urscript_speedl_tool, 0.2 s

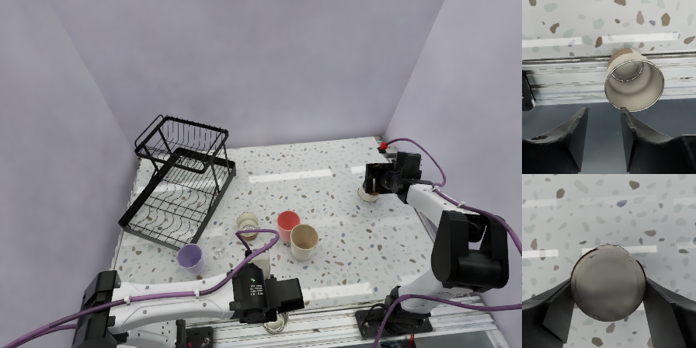R 384 753 555, -6 66 75, 100 2 7, 68. L -27 732 145, 0 95 31, 100 -2 5, 35. Camera 873, -2 78 63, 100 3 0

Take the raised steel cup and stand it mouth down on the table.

speedl(in_tool([-0.005, 0.003, 0.003, 0.01, -0.04, -0.01]), a=5) # right
rq_move(175) # right
speedl(in_tool([-0.001, 0.001, 0.002, 0.01, 0.01, -0.02]), a=5) # left
rq_move(155) # left
